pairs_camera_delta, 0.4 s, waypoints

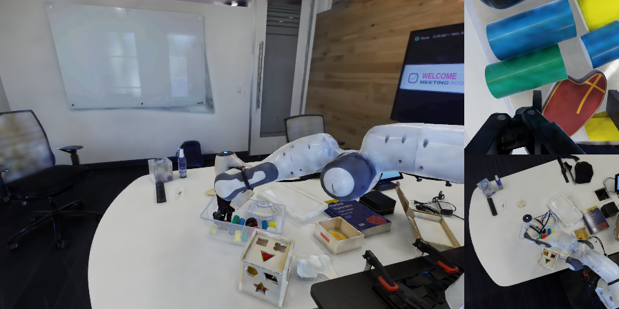R -32 314 1017, -1 93 38, -55 31 -77, 61. Camera 664, 2 -94 -35

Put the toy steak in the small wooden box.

position x=+2 y=+1 z=+2 rotation rx=-0.1 ry=-0.5 rz=-0.2 grip=+1
